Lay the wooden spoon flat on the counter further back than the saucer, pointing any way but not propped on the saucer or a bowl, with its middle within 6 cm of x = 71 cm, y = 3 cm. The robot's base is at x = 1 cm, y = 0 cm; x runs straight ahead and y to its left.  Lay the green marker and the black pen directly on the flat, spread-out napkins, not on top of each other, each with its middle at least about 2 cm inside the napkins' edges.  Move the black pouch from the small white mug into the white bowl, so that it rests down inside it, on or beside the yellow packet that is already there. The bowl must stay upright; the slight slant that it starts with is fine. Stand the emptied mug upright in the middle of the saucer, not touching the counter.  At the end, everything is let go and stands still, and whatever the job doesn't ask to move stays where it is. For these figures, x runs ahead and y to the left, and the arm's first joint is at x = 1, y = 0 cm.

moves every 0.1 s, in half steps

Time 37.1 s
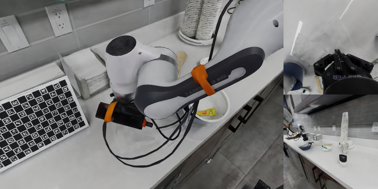C548 R492648349502599512404499529008e598535319

R504498499
R506498498
R506498498
R506498498
R506498498
R506498498
R506498498
R506498498
R506498498
R506498498
R506498498
R506498498
R504498499
R502496501500500500520
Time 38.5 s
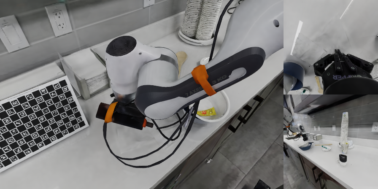C548 R493648348503599512404499529008e599535319

R502496501500500500520
R502498499500500500519
R502500499499500498510
R500476500
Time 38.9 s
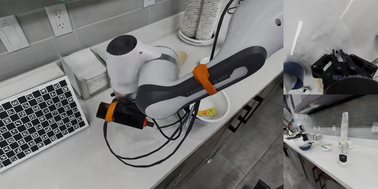C548 R493647348503599512404499529027e599534319

R500452500
R515420517500504500500
R530396533498508501500
R563402566494514502500
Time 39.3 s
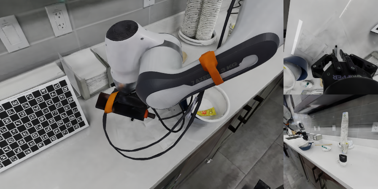C548 R495637352503599514405498531027e603530318

R593418591490520503500
R616448607488526503505
R626470615486528504505
R627486611487530506508
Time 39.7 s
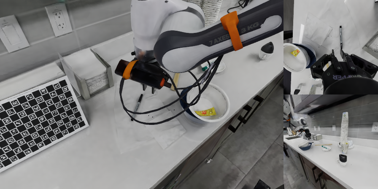C548 R512627371505599511411499545032e613521321

R621494604488530508500
R616496599488530509505
R615496597489530511500
R615494595491530511500
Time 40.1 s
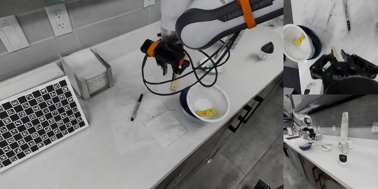C548 R532626389505600506421500561037e622517324

R617492595491528511500
R618492592492524510500
R620492590493522512500
R621492587495516512500
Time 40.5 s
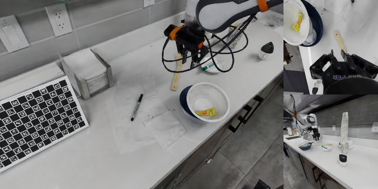C548 R553625405504600502431501572037e630514326

R623492587494510510500
R622500585496504509500
R621506585498500509500
R608528578498498509500
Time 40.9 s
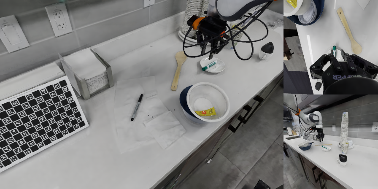C548 R576625419503600501434501575037e636512328

R594544572500496508500
R557558551500496508500
R523566533500494506500
R495562520500494506500
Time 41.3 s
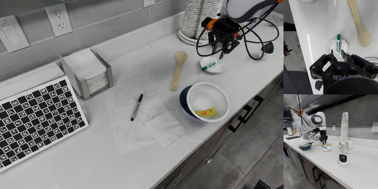C548 R589631426502600501434501576037e639513331

R479554514500496506500
R476536513500496506500
R476522513500496506500
R476512513500496506500
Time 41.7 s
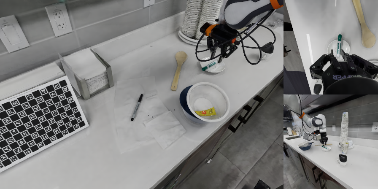C548 R589636426503600500434502575037e638514333

R477508515500496508500
R477508515500496508500
R477508515500496506500
R483510513
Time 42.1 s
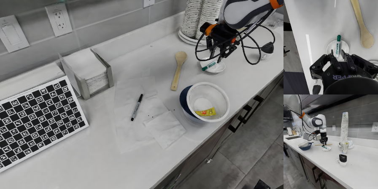C548 R588636426501600500433500575037e638515333

R484508510
R488506509
R494502508
R499500504
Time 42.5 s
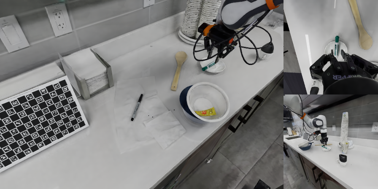C548 R586637427500600500433500574037e637516335

hold
R504498499
R501498498
R501498496
R501498496
R501498496
R503498497
R503498497
R503498497
R503498497
R503498497
R503498497
R503498497
R503498497
R502512499
R502526501
R502540501
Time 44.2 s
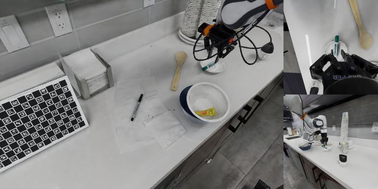C548 R587638428500600500433500574037e637516336

R503552503
R500552506
R498546509
R498532509
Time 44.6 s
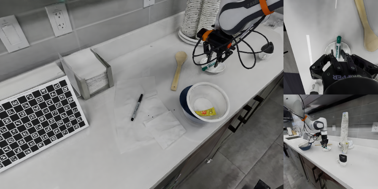C548 R587643427501600498433502574037e636518338

R498520507
R498512509505500503462
R498508509505500503462
R498508507505500503465
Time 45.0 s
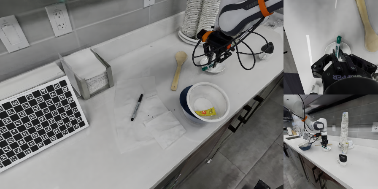C548 R587644427500600498433501574021e636519338

R498508507505500503474
R497508503504500501483
R500508500502500501484
R501508498502500499484
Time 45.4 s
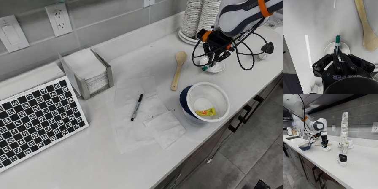C548 R587644428499600500433499574016e636518338

R501508498
R501508496
R501508496
R503490495
R503472495
R493438489499498498490
R483404484499496498490
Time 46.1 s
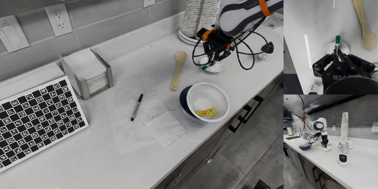C548 R586642429499600501433498574016e636518337

R447396456501488498490
R409398433501480496490
R378428411502470493490
R366456402504464491490
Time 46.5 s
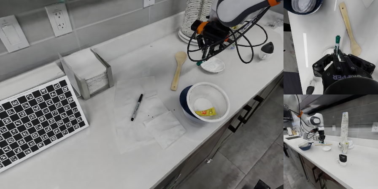C548 R572630420497600503425496566016e635514330

R367480399507462488490
R372494402509462487490
R378498401509462487490
R380502402509462489490
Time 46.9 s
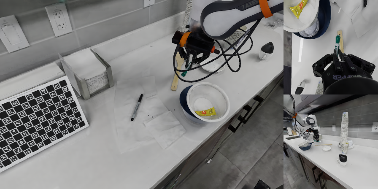C548 R550629402500600506412497547016e630513325

R382502399509466489490
R382502399510468491490
R381502398511476493490
R381502396509482494490
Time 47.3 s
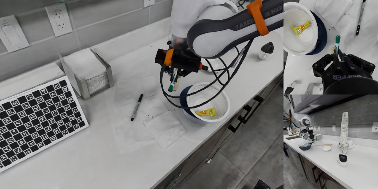C548 R532630383501600509405498531016e624514321

R382512395507490494490
R384522395505498495490
R402546415505502495490
R418564433505504495490
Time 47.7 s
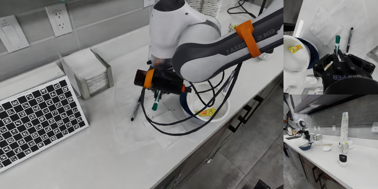C548 R516635364500600509404498527016e616518319

R446568469505504495490
R464564495505504497490
R475546515506504498490
R481532522506504498490
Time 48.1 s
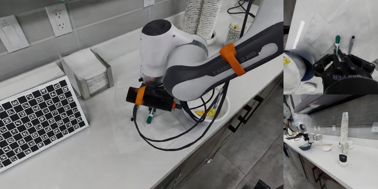C548 R513645359503600509404500527016e610523320

R483512521506504500490
R485500521506502500490
R484496519506502500490
R486496518506502500490
R486496518506502500490
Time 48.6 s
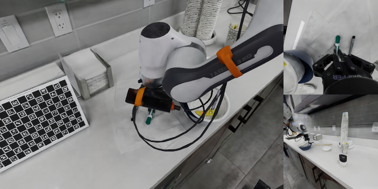C548 R512646360502600509404500528016e609524321

R488496518506502498490
R489498513506502498490
R494500508
hold
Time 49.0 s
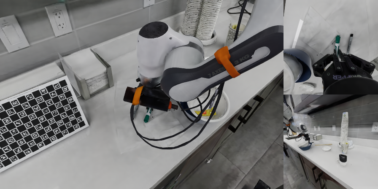C548 R510646362502599511404499528016e609525321

hold
R503498497
R503496497
R504496499
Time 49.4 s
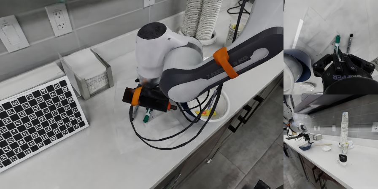C548 R510646362503599511404499528016e608525321

R504496499
R504498501
hold
hold
hold
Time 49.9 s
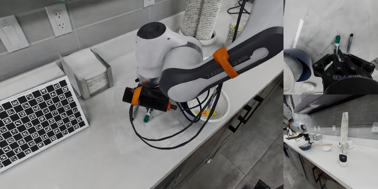C548 R510646362503599512404500529016e608525321

R501498498500500500518
R501498498500500500518
R501496498500500500517
R501496498500500500509
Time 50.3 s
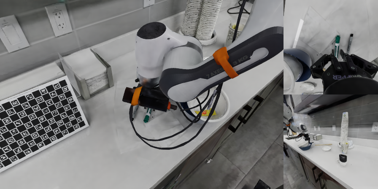C548 R510646362503599512404500529033e608525321

R502470499
R502444499
R514398505497502503500
R525364508493502504500
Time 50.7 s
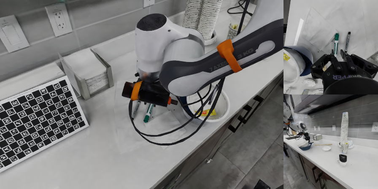C548 R511638363503599513405499530033e611522320

R556354522489504505508
R585358537485504506508
R618390553482506509512
R643420561480506510506
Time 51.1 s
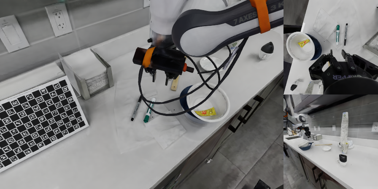C548 R521617372501600508406499534045e622513317

R658454565478508510512
R665474565478508510507
R665490567478508512513
R663496566478508512507
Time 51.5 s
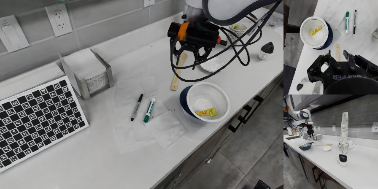C548 R545611385498600498408499540060e635507316

R659500567478510512513
R655500568479510514507
R651502569479510514513
R649500569479510516508
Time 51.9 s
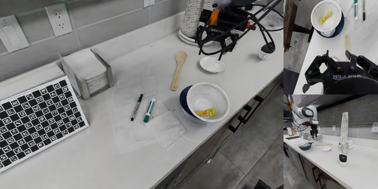C548 R570611399493599488411500546075e643505316

R648500572479510516507
R645500575481510515500
R641500578481510515500
R637498583483508515500
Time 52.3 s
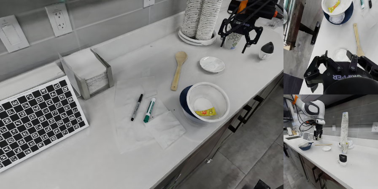C548 R596611410488597480415500552079e648505320

R633500592485508512500
R631504599485506512500
R630508604489504511500
R631512608491502511500
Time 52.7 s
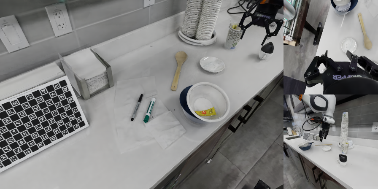C548 R620610422484595474417501556079e651508327

R631514609494502510500
R634516611496500507500
R634522613498498507500
R634528613498498507500
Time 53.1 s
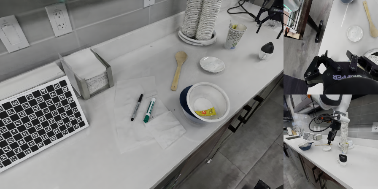C548 R642610435483595473418501557079e655515338

R627546609498498507500
R619560604500498506500
R585570585500496506500
R553574564500496506500
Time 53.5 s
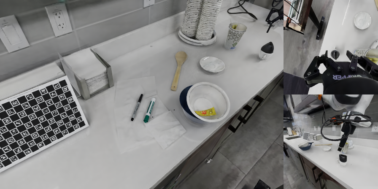C548 R661617447482594472418502557079e659524350

R520564544500496506500
R503552532500498506500
R496532524502498506500
R496518522504498507500
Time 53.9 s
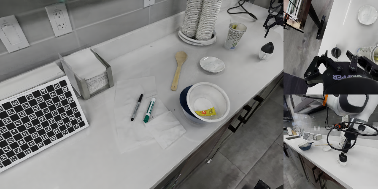C548 R663624449483594470417503556079e660529354

R497510519504498507500
R496508518504500507500
R496510516504500507500
R498510515504500507500
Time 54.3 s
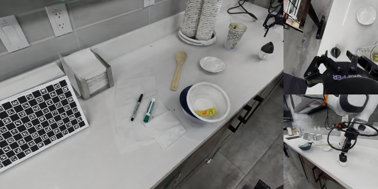C548 R662624450482594471417502556079e660530355

R500510515503500505500
R503510512
R503508510
R500504508
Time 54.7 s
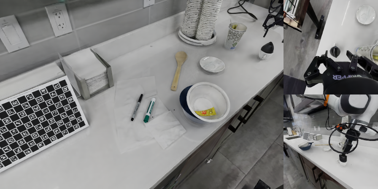C548 R663625451480594472417500556079e660531355

R497502505
hold
hold
hold
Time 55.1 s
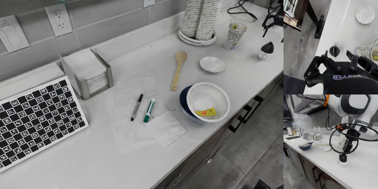C548 R662625452480594472417499556079e660531356

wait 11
R505514497
R509532495
R511550493
R509564494
